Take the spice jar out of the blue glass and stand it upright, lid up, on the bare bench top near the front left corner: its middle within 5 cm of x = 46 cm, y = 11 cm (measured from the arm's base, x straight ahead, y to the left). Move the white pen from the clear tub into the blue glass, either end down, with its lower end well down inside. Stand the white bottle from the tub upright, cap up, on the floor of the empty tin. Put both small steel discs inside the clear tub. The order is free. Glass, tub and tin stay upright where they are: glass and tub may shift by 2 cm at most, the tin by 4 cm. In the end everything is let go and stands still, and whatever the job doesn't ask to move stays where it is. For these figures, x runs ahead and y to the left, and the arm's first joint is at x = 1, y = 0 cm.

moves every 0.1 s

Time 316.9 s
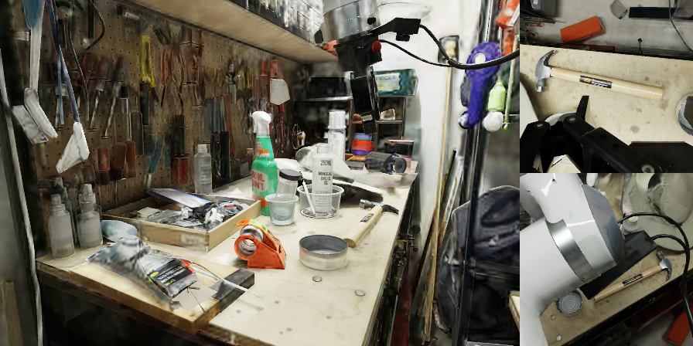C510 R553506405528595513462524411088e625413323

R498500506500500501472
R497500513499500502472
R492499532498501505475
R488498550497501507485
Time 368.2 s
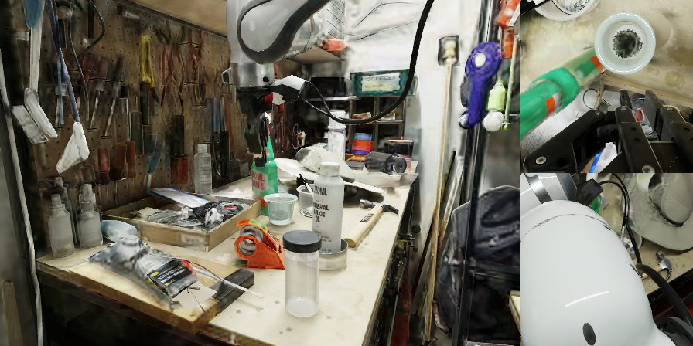C510 R499525435507597522478523405020e587429351

R573509512497544518500
R571509518497545519500
R562510528497545519500
R555510537497545519500
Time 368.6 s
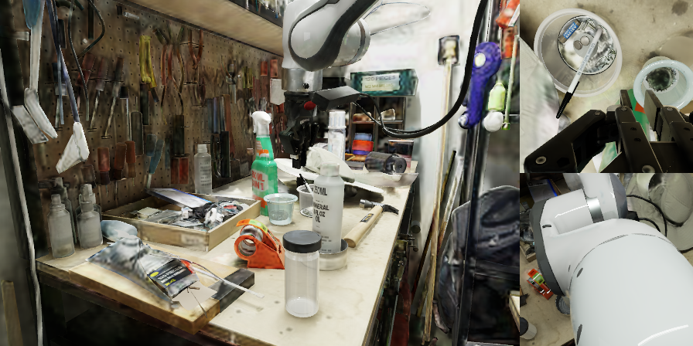C510 R525528444499598519430513430020e599422348

R540514539497539516500
R528518539498533514500
R512522528499521510500
R499525520499512506500
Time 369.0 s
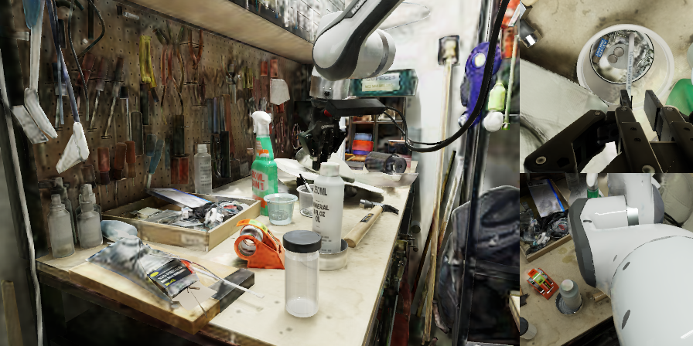C510 R537532453493598519411503455020e602422350

R492521512499506504500
R489514509499503503500
R490508508499502502500
R491504508
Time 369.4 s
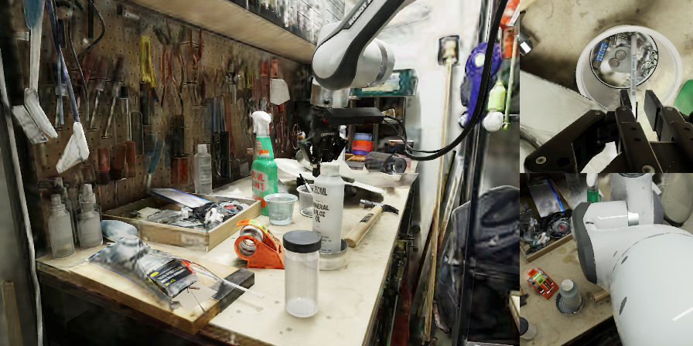C510 R537536454493598519409502458020e600423352

R491502508
R491502508
R491502508
R493503506
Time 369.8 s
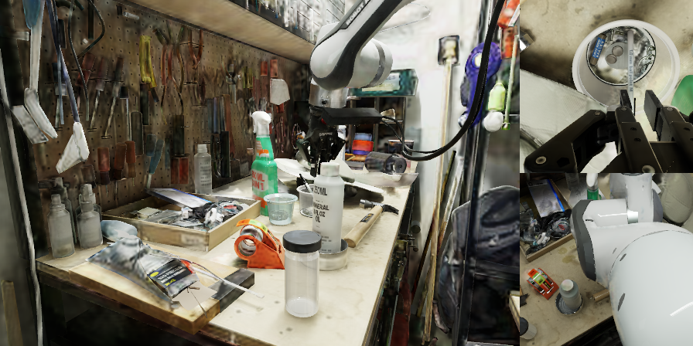C510 R535536455492598519409500460020e600424352

R496503504
R498502502
R500500501
hold
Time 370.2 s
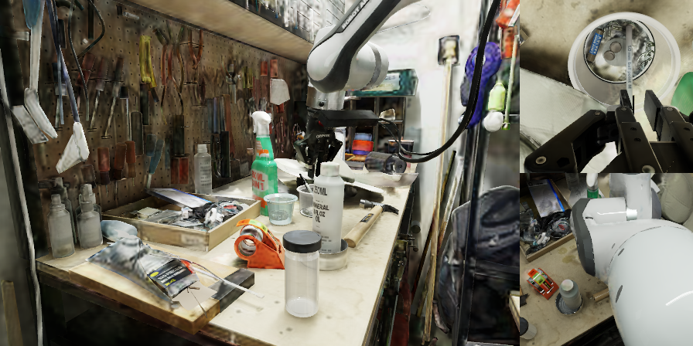C510 R534537456492598519408500460020e599425354

R501498499
R501498498
R501499498
R501499498
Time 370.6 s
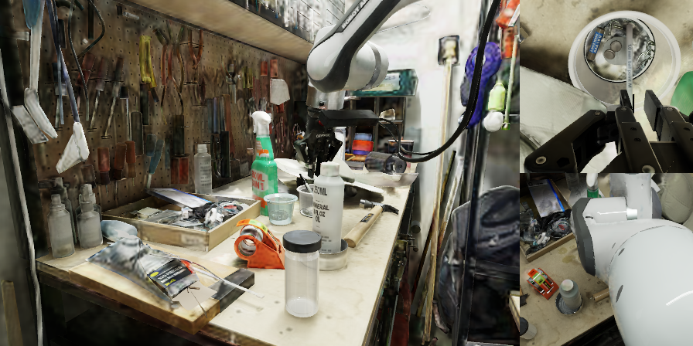C510 R534537457492598519409500459020e599425354

R502499498
R502499498
R502499498
R501505499501500501500
R500511501503500501500
R499523503504501502500
R498534506505501503500
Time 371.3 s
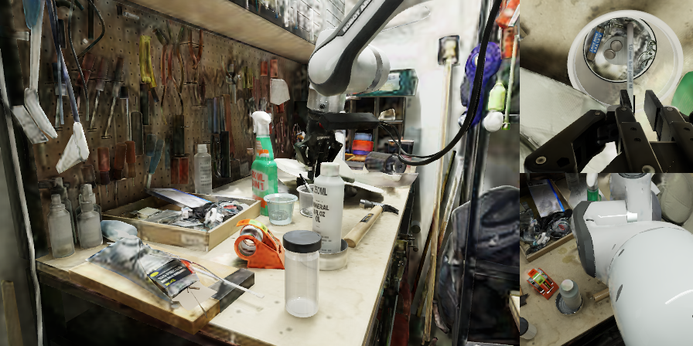C510 R534539457490597521409500459020e598425354

R498536506504501502500
R497533507503501501500
R497525506
R496518506
